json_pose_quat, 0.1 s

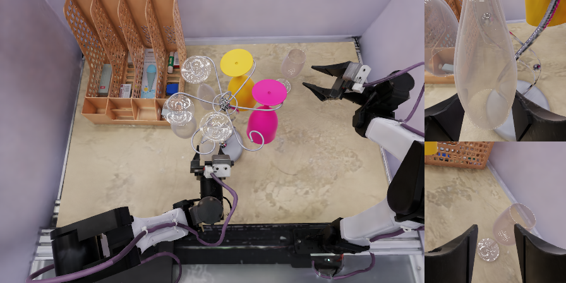R 460 -258 206, 49 87 0, 79 -45 42, 47. L 260 47 160, 100 3 0, 3 -99 -11, 53. Camera 74 32 801, 31 1 -95, -2 -100 -1
{"right": {"position": [0.460, -0.258, 0.206], "rotation": [0.218, -0.521, -0.478, -0.673], "gripper": 0.047}, "left": {"position": [0.260, 0.047, 0.160], "rotation": [0.047, -0.707, 0.029, -0.705], "gripper": 0.053}}

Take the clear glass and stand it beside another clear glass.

{"right": {"position": [0.452, -0.238, 0.236], "rotation": [0.189, -0.483, -0.520, -0.679], "gripper": 0.046}, "left": {"position": [0.244, 0.025, 0.161], "rotation": [0.007, -0.707, 0.032, -0.707], "gripper": 0.012}}
